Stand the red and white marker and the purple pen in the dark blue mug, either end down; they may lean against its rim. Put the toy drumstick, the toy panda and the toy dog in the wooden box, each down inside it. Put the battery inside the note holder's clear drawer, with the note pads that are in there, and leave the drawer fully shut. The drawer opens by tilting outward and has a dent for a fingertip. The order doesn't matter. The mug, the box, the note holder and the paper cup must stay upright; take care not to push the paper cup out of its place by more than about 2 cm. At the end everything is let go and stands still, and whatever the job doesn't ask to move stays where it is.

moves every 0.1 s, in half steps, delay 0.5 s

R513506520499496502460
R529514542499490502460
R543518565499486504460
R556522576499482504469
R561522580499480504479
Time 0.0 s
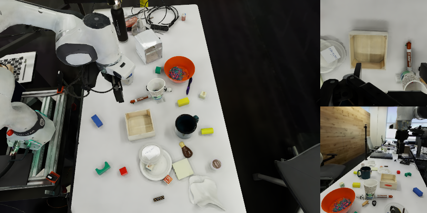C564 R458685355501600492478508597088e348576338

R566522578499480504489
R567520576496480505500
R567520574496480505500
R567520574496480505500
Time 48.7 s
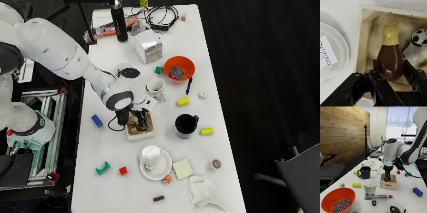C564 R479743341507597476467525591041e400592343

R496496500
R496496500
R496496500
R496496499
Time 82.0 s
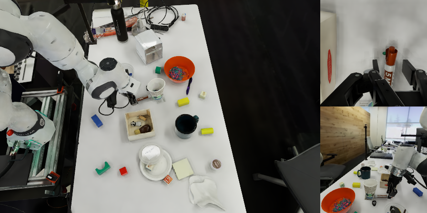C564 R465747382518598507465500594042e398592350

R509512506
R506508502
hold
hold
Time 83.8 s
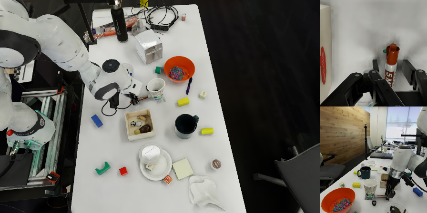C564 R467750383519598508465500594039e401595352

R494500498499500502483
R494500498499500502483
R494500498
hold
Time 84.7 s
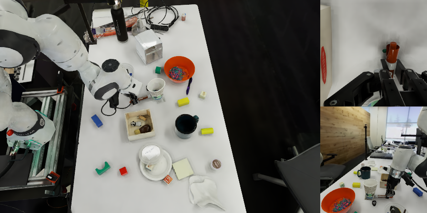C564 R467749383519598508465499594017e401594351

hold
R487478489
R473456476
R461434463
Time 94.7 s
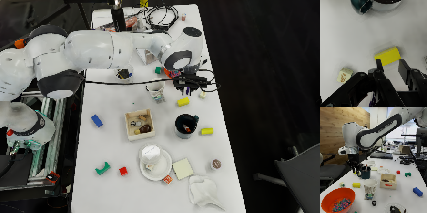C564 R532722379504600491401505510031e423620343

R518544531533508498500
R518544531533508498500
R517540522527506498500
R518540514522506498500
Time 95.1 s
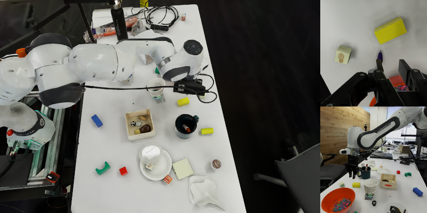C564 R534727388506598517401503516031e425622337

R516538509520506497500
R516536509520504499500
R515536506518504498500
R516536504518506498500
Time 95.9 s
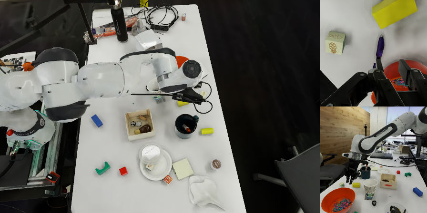C564 R535733396508592539402500520031e428629329

R513522494
R511522494
R511522494
R509520493
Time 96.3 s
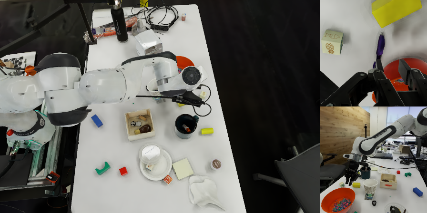C564 R536735397509589544402499521031e428631327

R509516493
R509508495
R508502497
R507498498
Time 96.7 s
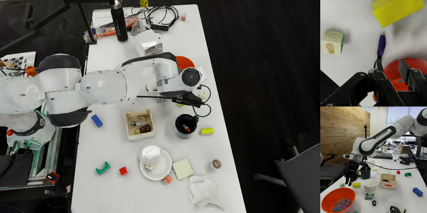C564 R536736397510589545402499522031e429632327

R506496500
R504498501
hold
R499502504
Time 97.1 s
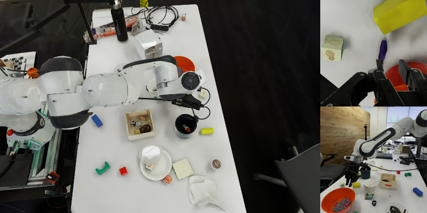C564 R536738396510588546403499523031e429633326

R497504503
hold
hold
hold
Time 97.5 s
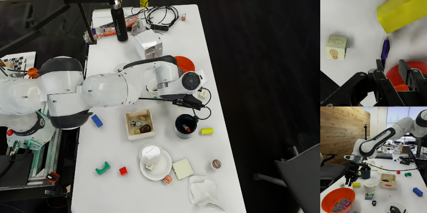C564 R538738396511588546403500523031e429633327

hold
hold
hold
R502516507
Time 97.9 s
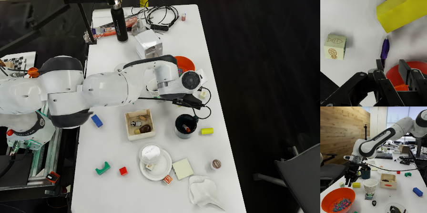C564 R537738396511588546403500523031e429634327

R506530513
R507536516
R508538518
R510534517
R511528515
R511520511
R510518508
R510516506
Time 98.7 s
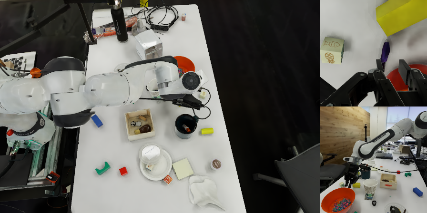C564 R537742398509588546403499523031e430637329

R510516506
R509516506
R509516506
R507512503
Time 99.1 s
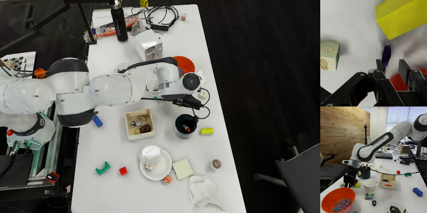C564 R538746400509588546403498523031e431640331

R508506501
R508504501
R507502498
R507502498
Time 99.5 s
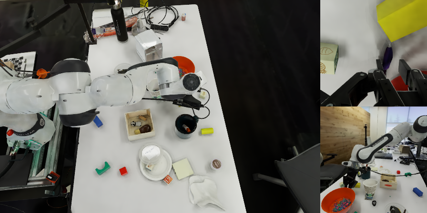C564 R538748401509588546403498523031e432642332

R505502498
R505502498
R504502500
R504502500
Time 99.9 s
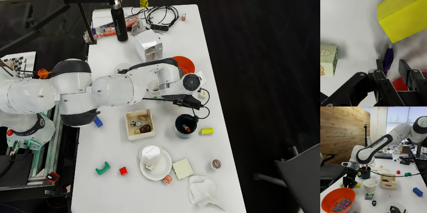C564 R538749402509588546403498523031e432643332

hold
R503502499498498499469
R501500498498500499469
R501500498500500500472
R498500499499500502483
R498500499499500502488
R498500499499500502488
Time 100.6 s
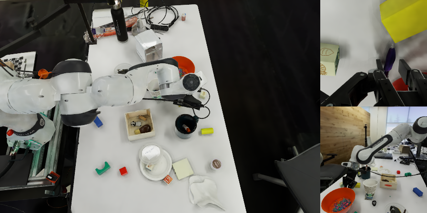C564 R539749402510588546403499523028e432643332

R498500499499500502488
hold
hold
hold
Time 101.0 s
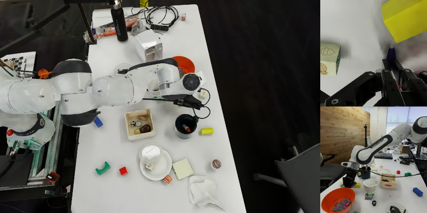C564 R539749402510588546403500522012e432643332

hold
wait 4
R516482493
R532464485
R546448477498500499490
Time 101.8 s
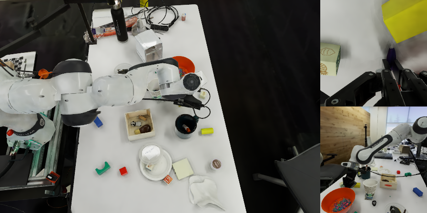C564 R539749401510589545402499522012e432643332

R553440474496498499490
R546434465484492498490
R539430455473488498490
R525424443463484496490
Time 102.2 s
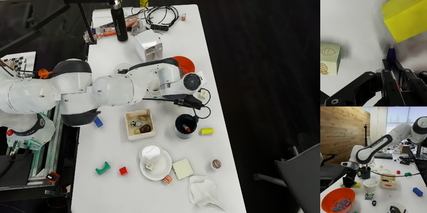C564 R540747401509589545402499522012e432643333

R514414432457482496490
R499410420452482496490
R491408410451482498490
R480414408453482499490
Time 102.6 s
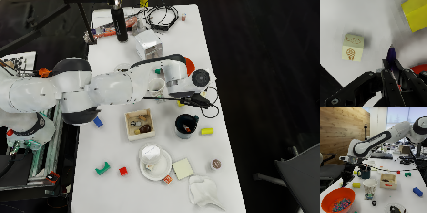C564 R547738395508591540402500519012e432643335

R475422411455482499490
R469434415460482499490
R463442419461480502490
R457448418462480502490
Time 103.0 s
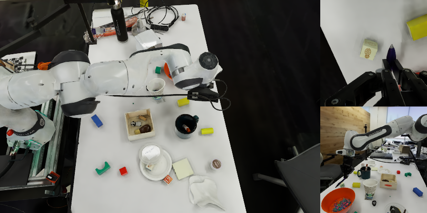C564 R549726384508598518401506509012e431638340

R453450417462478502490
R449450417462478502490
R447452417462478504490
R443454417462478504490
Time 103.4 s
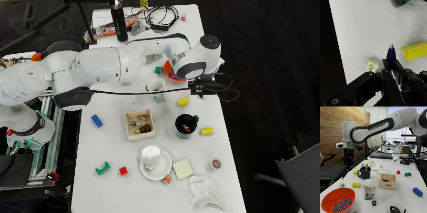C564 R549715372509600497400509501012e428630342

R441456416462478504490
R439460415462478504490
R437464415461478506490
R437470415463478507490
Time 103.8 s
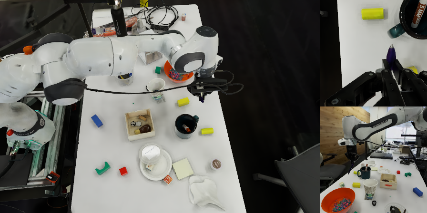C564 R546707360511597478401510492012e425622342

R434476416464478505490
R436488417465478506490
R437500419466476504490
R442528445477480504490
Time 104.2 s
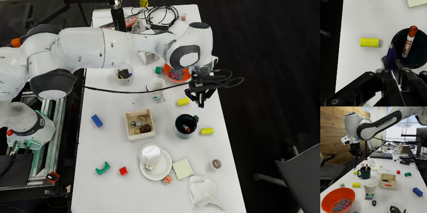C564 R543700347515590459402508483012e420614342

R445550470486484503490
R448568496494490504490
R452574511499492502490
R458576518501494503490
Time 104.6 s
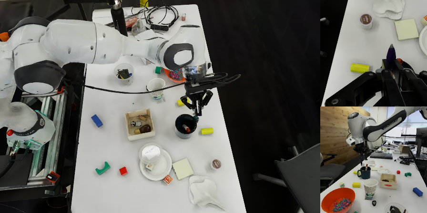C564 R538695333518580443403503474012e416608342

R462576519504494501490
R471560514504494501490
R475558514506496502490
R478556513506496502490
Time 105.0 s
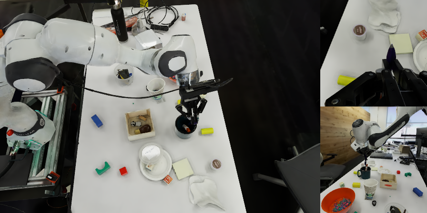C564 R534702329519576437405499470012e414606342

R478556513506496500490
R480550513504494500490
R480546513504494501490
R480542513504496501490
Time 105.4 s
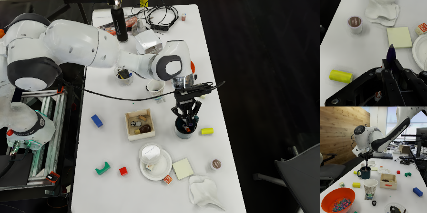C564 R531709330519575437405499470012e415606343

R481540514506496502490
R482540512506496502490
R480540512506496502490
R480540512506496502490
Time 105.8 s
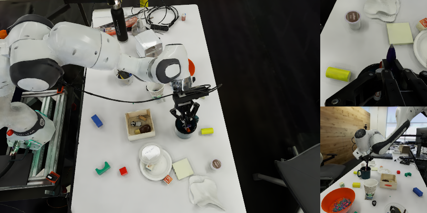C564 R530714331520575437405499469012e416608343

R483534510506494502490
R483530510506494502490
R486524509506496500490
R484522509504496500490
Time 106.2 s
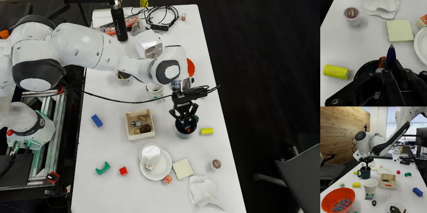C564 R529716332519575437405499470012e416608343

R484522509504496501490
R483522510506496502490
R484518509504496501490
R488510504
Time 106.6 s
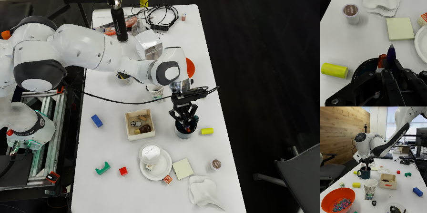C564 R529718332519575437405499469012e417609343

R493502502
R496494499
R498490499
R498490499
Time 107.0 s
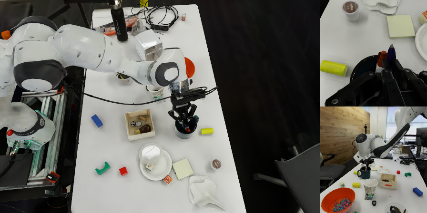C564 R528721333520576438405499468012e417609343

R498494499
hold
hold
hold
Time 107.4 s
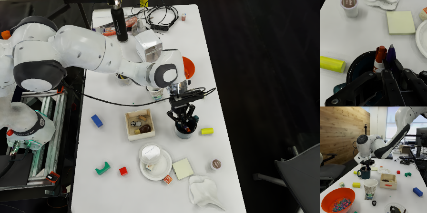C564 R527722333520577439405499468012e417609343

hold
hold
hold
R503502499500500500514
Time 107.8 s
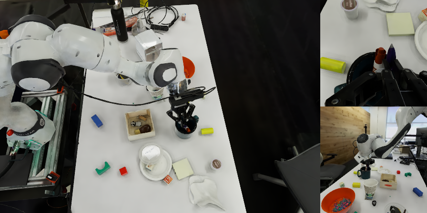C564 R527721333520576439405499468012e416608343

R503502499500500500512
R503502499502500501512
hold
hold
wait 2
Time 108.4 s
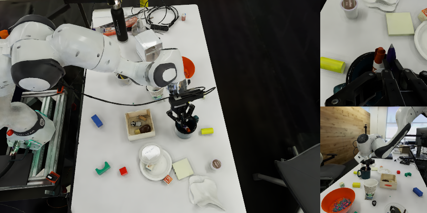C564 R527721333520576439405499467021e416608343

hold
hold
hold
hold
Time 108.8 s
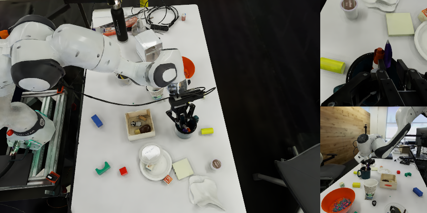C564 R527721333520576439405499468024e416608343

R494480519
R488458536
R483422549499500502540
R475392552499502502540
R471372546497502503540
R469368541497504503540
R469388531496504505540
R470412522498502506532
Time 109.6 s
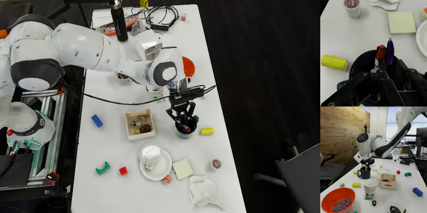C564 R527718337522577440406501466027e414606344

R476448512498502506523
R479476505498502506514
R480492501498504506500
R481498499497504507500
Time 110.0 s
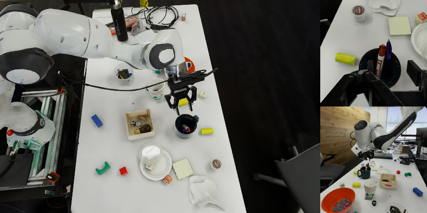C564 R526702343523577440406502466060e410601345

R480498501498504506500
R482498502498504506500
R488498504
R493496502
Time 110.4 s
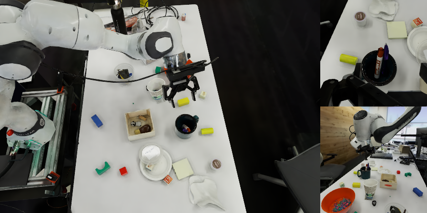C564 R525693345523577440406502466088e406597345

R498496499
R501494496
R501494496
R503496497
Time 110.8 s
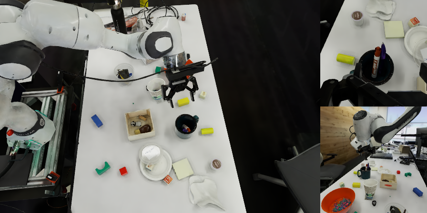C564 R523694345521577439405500467088e406597346

hold
hold
hold
hold
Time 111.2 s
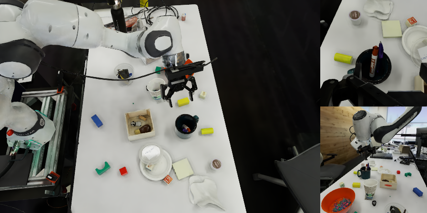C564 R523693345520577439405499468088e406597346

hold
hold
hold
hold
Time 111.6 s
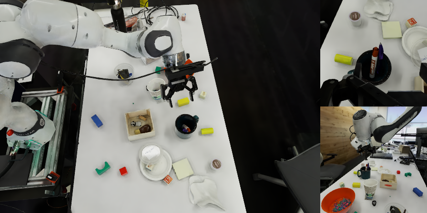C564 R523693345520576439405499468088e405597346

hold
hold
hold
hold
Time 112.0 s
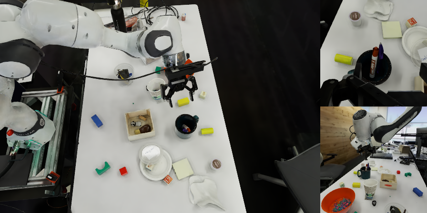C564 R523693345520576439405499468088e405597346

hold
hold
hold
hold
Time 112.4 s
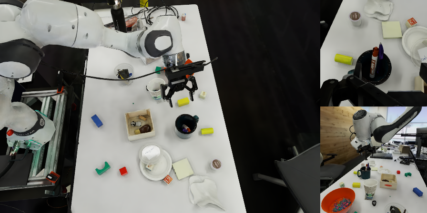C564 R523693345520576439405499468088e405597346

done
